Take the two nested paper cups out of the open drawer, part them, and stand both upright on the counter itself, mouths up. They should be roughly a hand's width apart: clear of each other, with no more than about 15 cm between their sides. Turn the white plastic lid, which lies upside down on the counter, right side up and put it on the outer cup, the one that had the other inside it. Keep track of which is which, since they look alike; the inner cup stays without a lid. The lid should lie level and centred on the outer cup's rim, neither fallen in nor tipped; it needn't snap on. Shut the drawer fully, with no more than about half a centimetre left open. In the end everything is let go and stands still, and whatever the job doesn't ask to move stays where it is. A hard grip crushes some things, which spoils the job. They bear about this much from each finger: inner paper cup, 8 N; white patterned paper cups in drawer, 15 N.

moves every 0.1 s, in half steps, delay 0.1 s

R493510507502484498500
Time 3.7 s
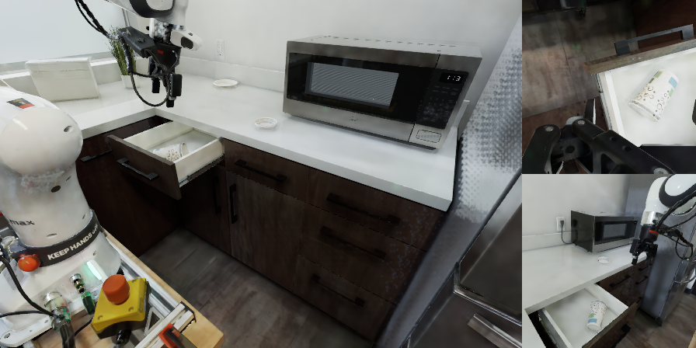C533 R428566441473596506434477571087e404459333

R486520512506468499500
R479530517509454497500
R478536523509448495500
R478538527511444496500
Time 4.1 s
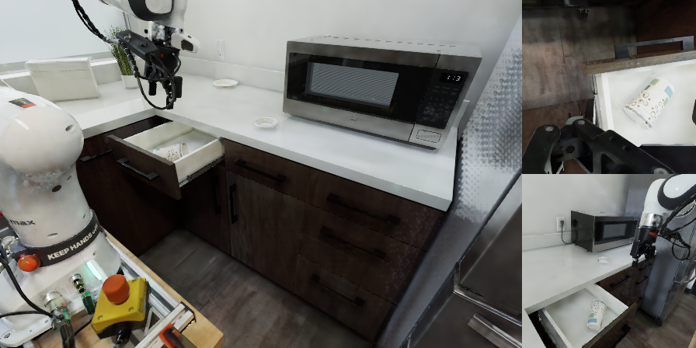C533 R425569442472596504422475558087e406459335

R479536529511442494500
R483534530511442494500
R485532532511442494500
R485532534511442494500
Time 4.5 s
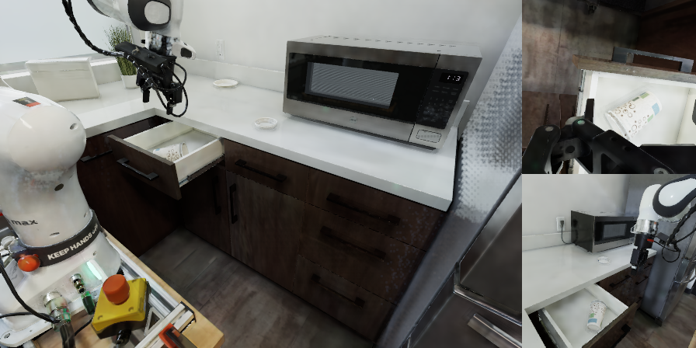C533 R421574444473596501411474537087e407459339

R486532536511442494500
R486532538511442494500
R486532540511442494500
R488532541511442496500
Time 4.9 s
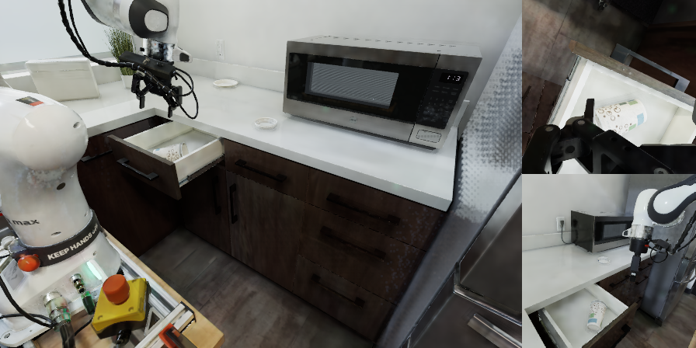C533 R418579447475597498403475506087e409460345

R489532543511442496500
R491532545511442496500
R493532547511440494500
R492532549513440494500
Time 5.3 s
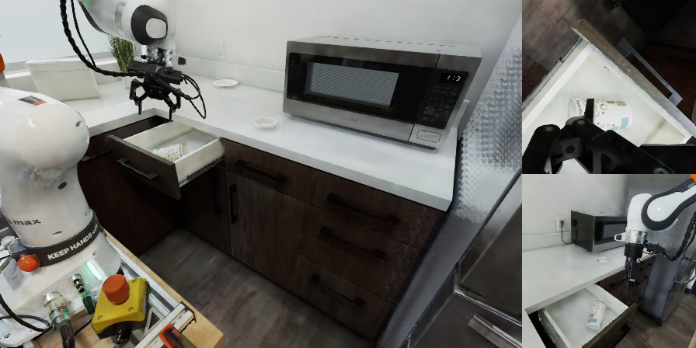C533 R415584452477597496405477478087e411461352

R492532551513440494500
R494532552513442496500
R496532554511442496500
R497532556511442496500
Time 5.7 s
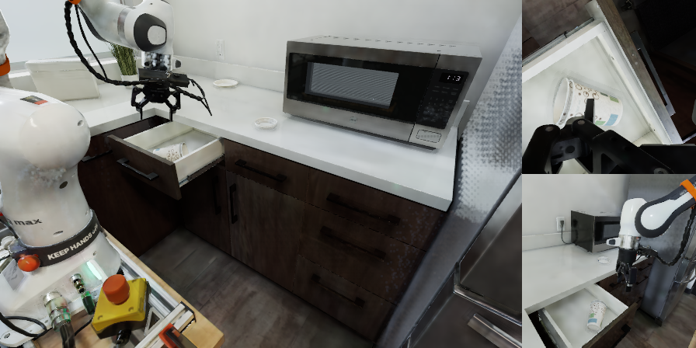C533 R413588456480598495414480454087e413462358

R497532558511442496500
R495532560513442496500
R495532560513442496500
R495530558513442496500
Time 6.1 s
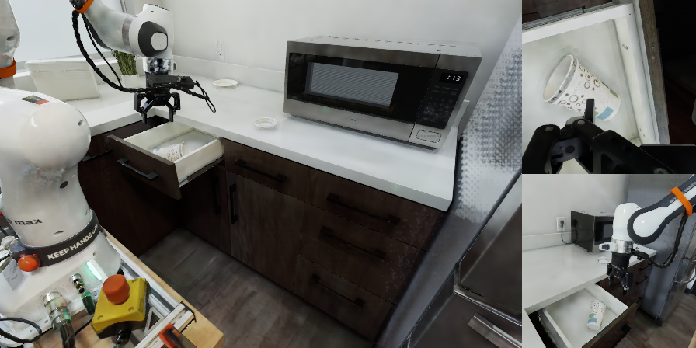C533 R412593462483598495430484431087e414464365

R497530558513442494500
R497530560513442494500
R495530560513440496500
R495530560513440496500
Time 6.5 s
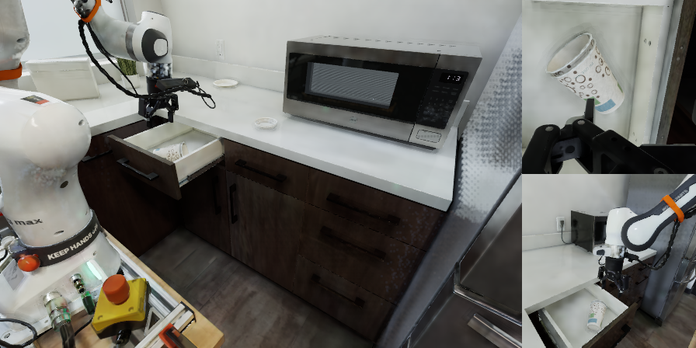C533 R411598469487599495455490412087e416468372

R495532560513442496500
R497530558511444496500
R496528554511448496500
R497522548509458497500
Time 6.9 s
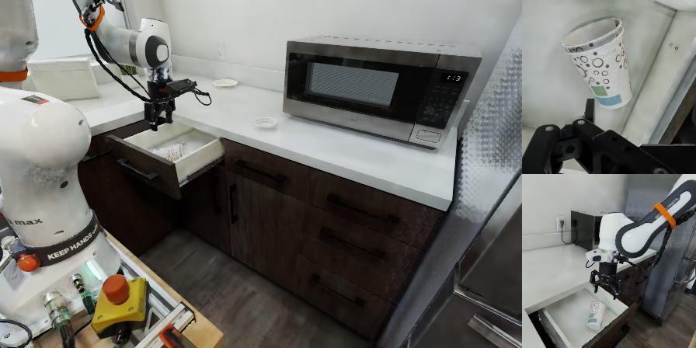C533 R410603474489599496480494402087e417471378

R498520540509464497500
R501518533509472497500
R502518527509474497500
R503518523506476499500
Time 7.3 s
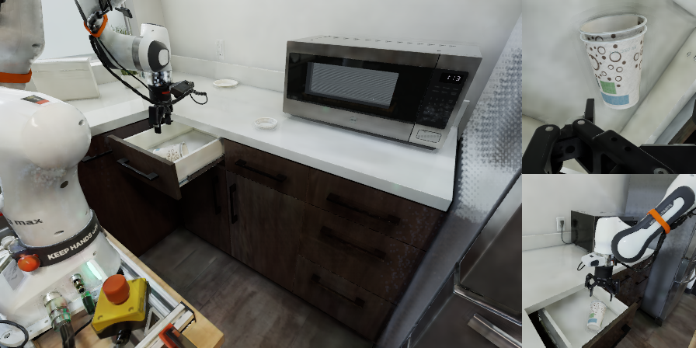C533 R409606478490600497494497400087e418473382

R503518521506478499500
R503516521506478499500
R505510519506484499500
R504506517506490499500
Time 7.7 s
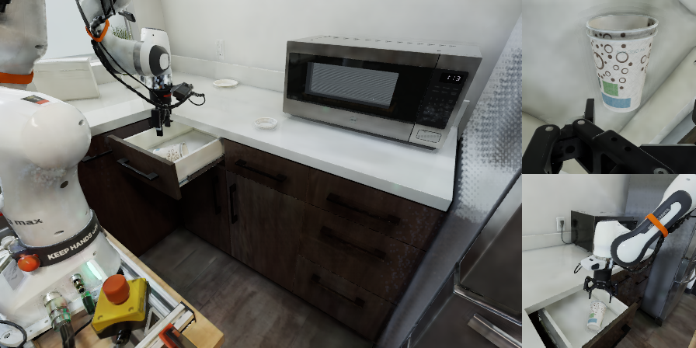C533 R409609478491600498503498400087e418474383

R505500517504494499500
R506498515504494499500
R506496515504496499500
R506496515504496499500
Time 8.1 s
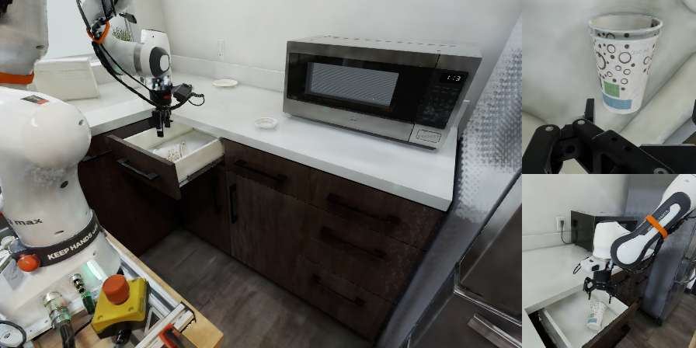C533 R409609479491600498505499400087e419475384

R504498513
R503500509
R501502504
hold
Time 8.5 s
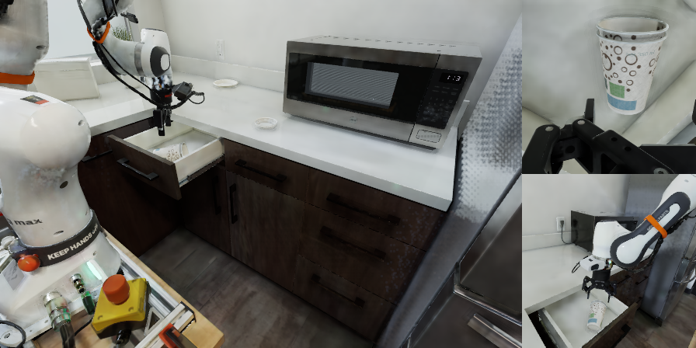C533 R410609480492600500506500400087e419475384

hold
hold
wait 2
R500528500
R498558500
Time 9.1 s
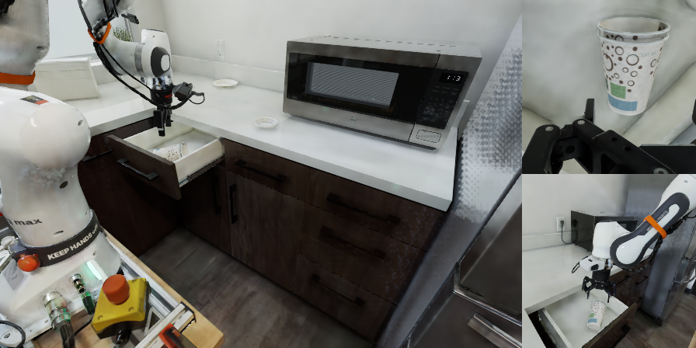C533 R410609480491600500506500400087e419476385

R498570500
R496588497
R498590498
R500582500500502500500
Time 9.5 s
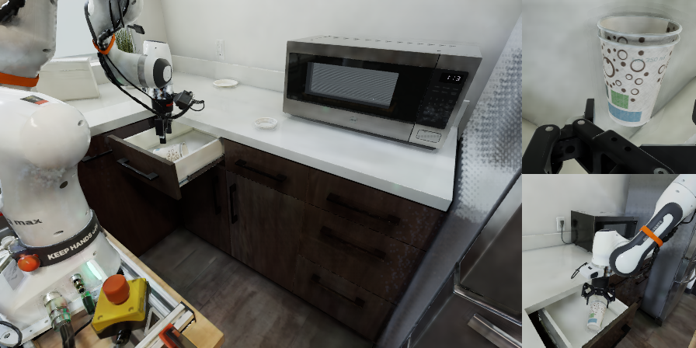C533 R409620480491600500508500400087e421480390

R502572502
R501560504
R501548506
R501538506
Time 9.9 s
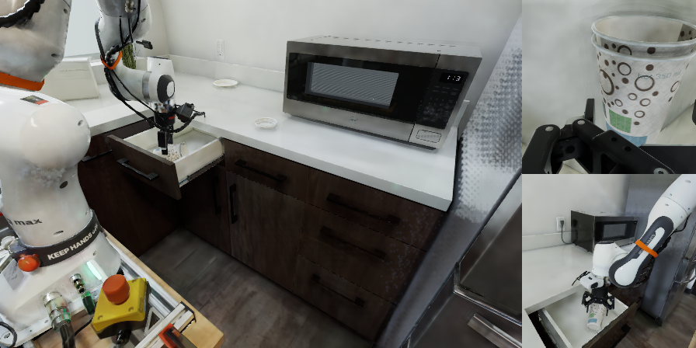C533 R409630480489599500508501400087e422485395

R501530504
R501526504
R502522502499504496500
R502522502499504496500
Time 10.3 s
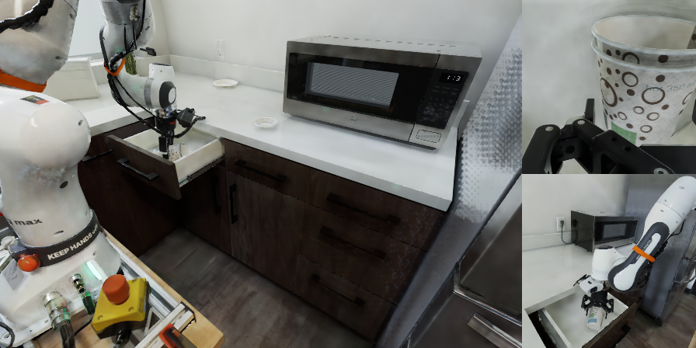C533 R408634480489599500509501400087e423488397

R500522502499504496500
R500522502499504496500
R502516502499504496500
R504512501499506496500
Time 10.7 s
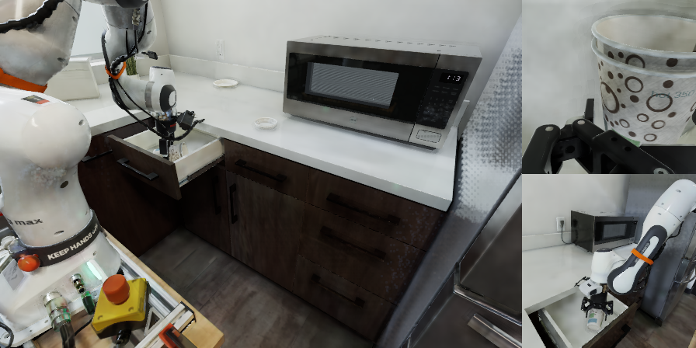C533 R408637480489599499510500400087e423489399

R504506501501506496500
R504504501501506494500
R504502501499504494500
R502502498499504496500
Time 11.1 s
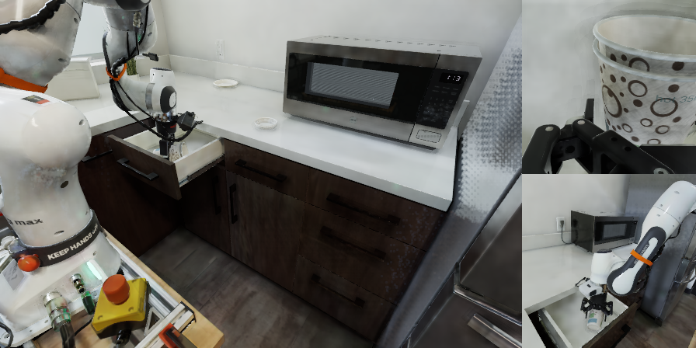C533 R408637481489599500509501400087e423490399

hold
hold
hold
hold
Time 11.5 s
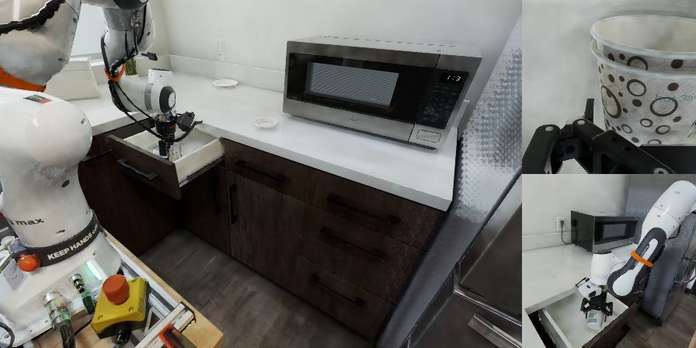C533 R408638480491600499507500400087e422490399

hold
hold
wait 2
R500498498500500500484
R500498498500500500484
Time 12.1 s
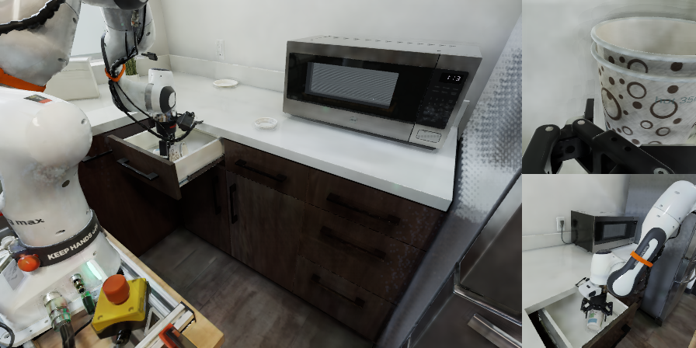C533 R408638481491600499507500400085e422490399

R500498498500500500486
hold
hold
hold
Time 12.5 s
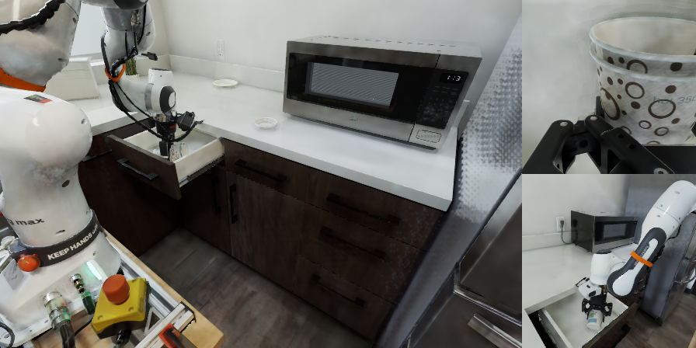C533 R408638481491600500507500400072e422489399

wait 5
R500474498
R500448498
R501412496
R497384491
R496364487
R496354483
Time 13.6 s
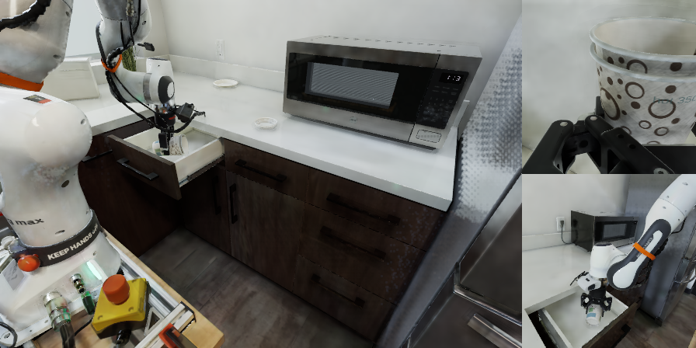C533 R409625483493600501508501400072e421483393

R495354481
R493356479
R491400478
R491442480497500506500
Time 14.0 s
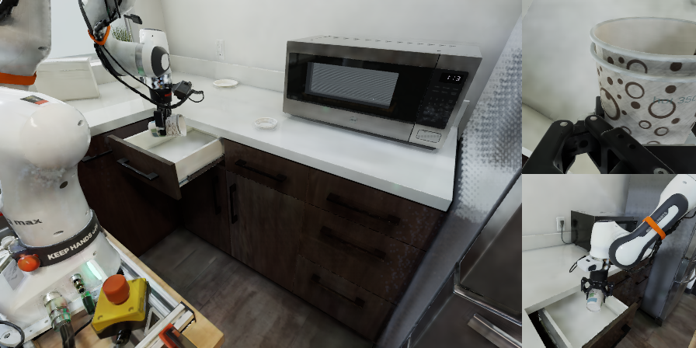C533 R409604483494600501507501400072e419475384

R491480480497498506500
R490502484497498508500
R490506488497498508500
R491504493497498508500
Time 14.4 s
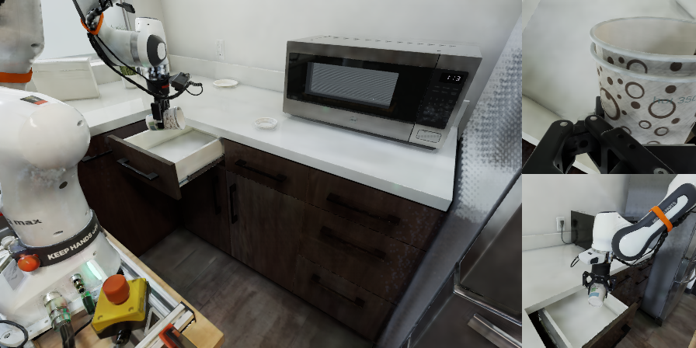C533 R409602481494600500506501400072e418472380

R492500497497498506500
R494500499
R496500501
hold
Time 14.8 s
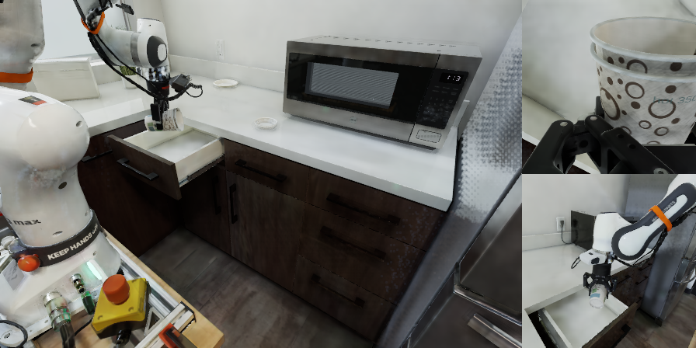C533 R408602480492600499507500400072e418472380

hold
R501500504
R501498504
R501500504
